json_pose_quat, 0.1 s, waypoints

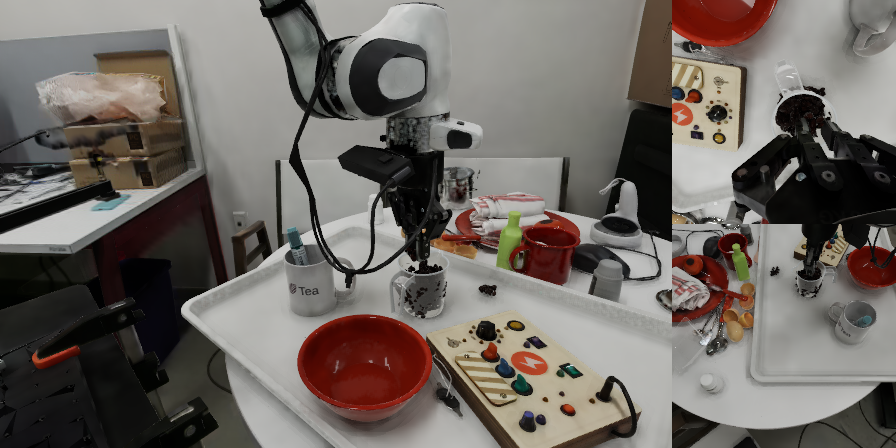R 606 -24 107, 0 -1 -100, 26 97 -1, 17. Camera 155 -369 396, 59 71 -39, 75 -66 -7
{"arm": {"position": [0.606, -0.024, 0.107], "rotation": [0.001, 0.130, 0.992, -0.004], "gripper": 0.017}}

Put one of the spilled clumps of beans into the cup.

{"arm": {"position": [0.604, -0.025, 0.106], "rotation": [-0.002, 0.127, 0.992, -0.002], "gripper": 0.000}}
